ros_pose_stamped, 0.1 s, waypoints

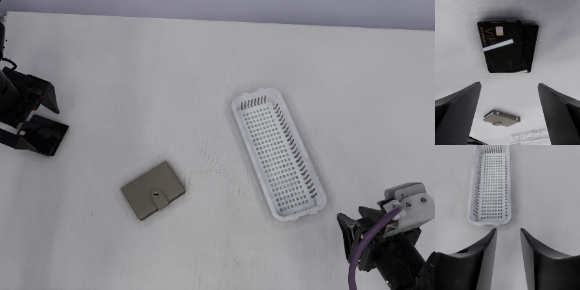R 282 -211 140, 86 31 -40, 34 -94 -1, 36. L 443 364 59, 1 7 -100, 95 -30 -1, 85. Camera 138 0 752, 38 2 -92, 5 -100 0
right_pose: {position: {x: 0.2823, y: -0.2115, z: 0.1396}, orientation: {x: -0.823, y: -0.142, z: -0.541, w: 0.098}}
right_gripper: {position: 0.0357}
left_pose: {position: {x: 0.4434, y: 0.3637, z: 0.0594}, orientation: {x: -0.805, y: -0.592, z: -0.027, w: 0.026}}
left_gripper: {position: 0.0848}

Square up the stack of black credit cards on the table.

right_pose: {position: {x: 0.2821, y: -0.2117, z: 0.1393}, orientation: {x: -0.823, y: -0.143, z: -0.542, w: 0.096}}
right_gripper: {position: 0.0363}
left_pose: {position: {x: 0.4494, y: 0.3814, z: 0.0457}, orientation: {x: -0.805, y: -0.593, z: -0.027, w: 0.026}}
left_gripper: {position: 0.0854}
